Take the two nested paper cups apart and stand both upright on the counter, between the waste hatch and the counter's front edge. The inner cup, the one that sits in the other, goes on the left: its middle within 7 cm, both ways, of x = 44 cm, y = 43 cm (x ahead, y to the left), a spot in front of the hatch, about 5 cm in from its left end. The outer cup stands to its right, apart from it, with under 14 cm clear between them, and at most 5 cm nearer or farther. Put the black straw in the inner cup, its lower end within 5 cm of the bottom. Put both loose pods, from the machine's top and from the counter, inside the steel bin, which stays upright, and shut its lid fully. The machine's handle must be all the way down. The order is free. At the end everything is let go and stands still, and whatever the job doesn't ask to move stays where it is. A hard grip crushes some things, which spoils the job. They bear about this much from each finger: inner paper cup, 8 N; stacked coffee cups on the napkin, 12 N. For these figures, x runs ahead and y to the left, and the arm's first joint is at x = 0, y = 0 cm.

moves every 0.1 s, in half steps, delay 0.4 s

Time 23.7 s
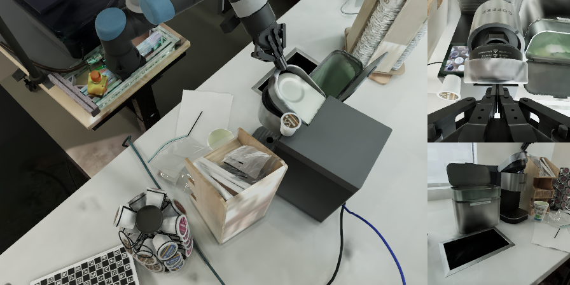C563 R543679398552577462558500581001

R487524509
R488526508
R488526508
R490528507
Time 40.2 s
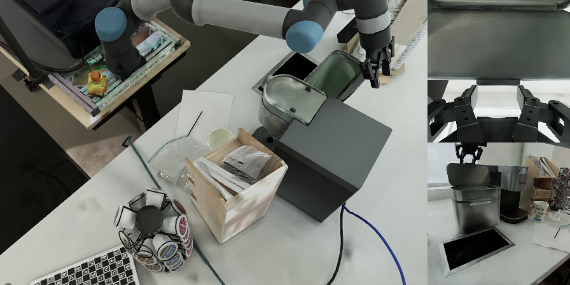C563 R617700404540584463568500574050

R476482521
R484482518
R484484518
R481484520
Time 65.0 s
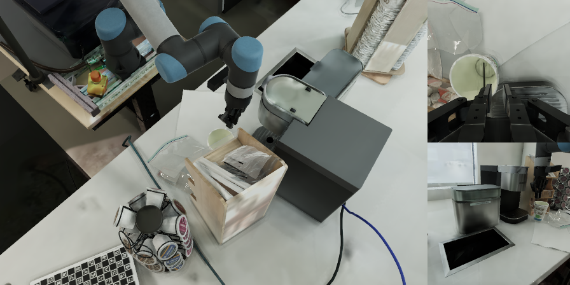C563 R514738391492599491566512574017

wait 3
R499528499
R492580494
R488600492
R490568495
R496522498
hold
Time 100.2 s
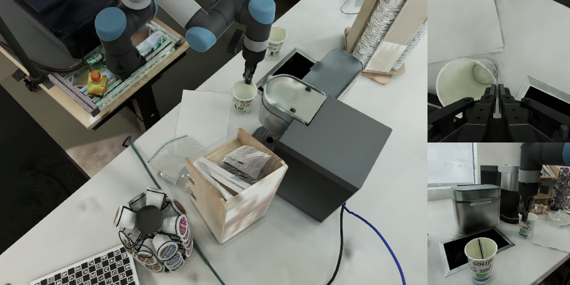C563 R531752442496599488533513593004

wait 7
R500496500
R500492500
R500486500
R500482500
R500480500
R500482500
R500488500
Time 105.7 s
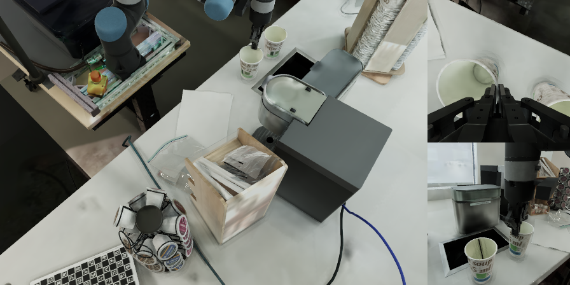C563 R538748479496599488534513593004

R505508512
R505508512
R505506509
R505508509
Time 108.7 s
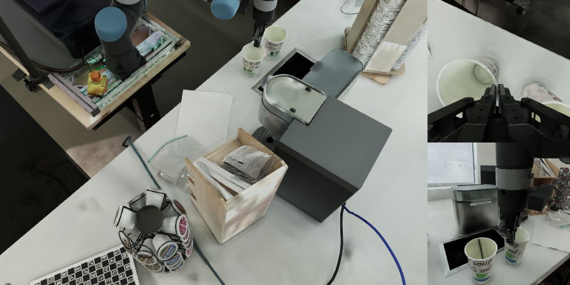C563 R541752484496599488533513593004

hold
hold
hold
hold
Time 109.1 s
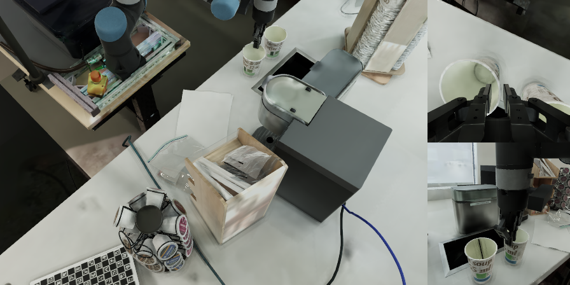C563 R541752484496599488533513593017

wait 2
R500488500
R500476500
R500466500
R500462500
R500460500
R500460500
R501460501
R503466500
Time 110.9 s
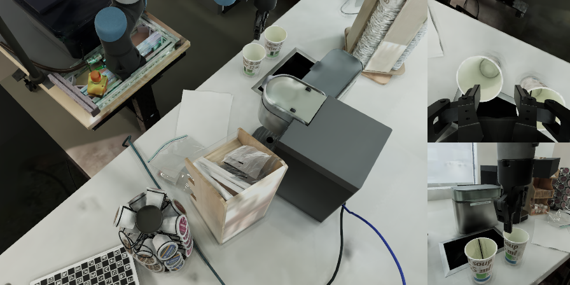C563 R540737485495599489533512594051

R501476499
R500488500
R500492500
R500492500
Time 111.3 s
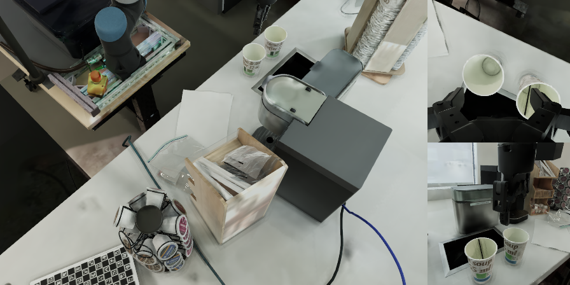C563 R540731485495599489533512594085

R500492500
R500494500
R499496499
hold
hold
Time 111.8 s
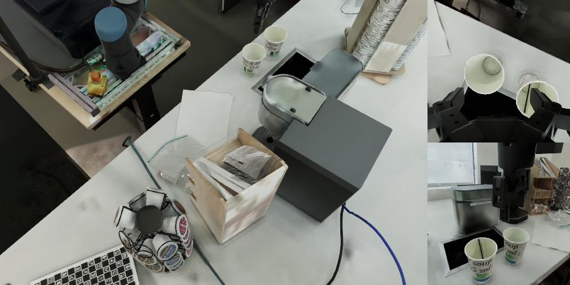C563 R541730485495599489533512594085

hold
hold
hold
hold
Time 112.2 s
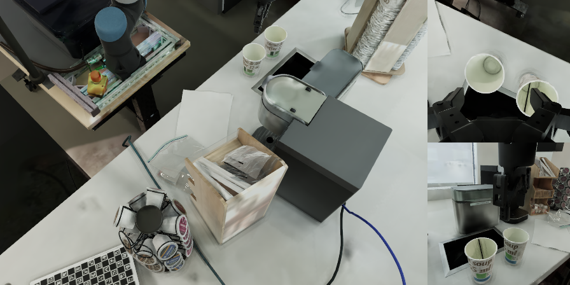C563 R541729484495599489533512594085

hold
hold
hold
hold
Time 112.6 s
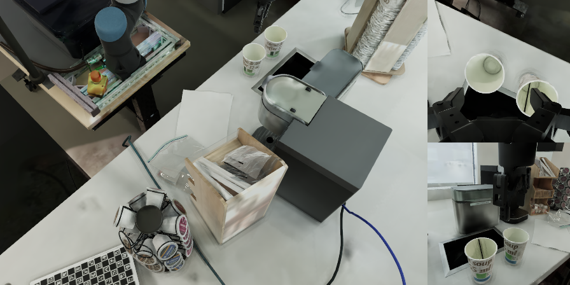C563 R541729484495599489533512594085

hold
hold
hold
hold
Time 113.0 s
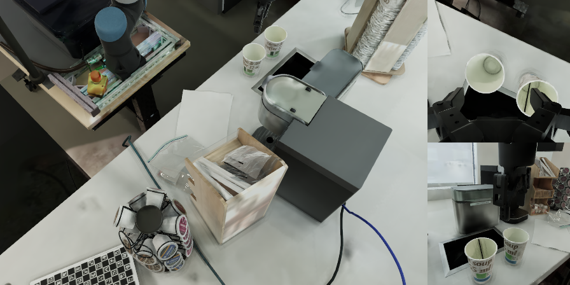C563 R540729484495599489533512594085

done
